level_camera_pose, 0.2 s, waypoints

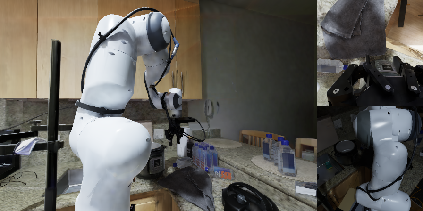R 98 214 814, -1 100 3, -83 1 -55, 54. Camera 480, 0 -4 100, 100 2 0
R524553453499600503417501445054

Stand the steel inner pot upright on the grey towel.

R507550459500600500430500428054
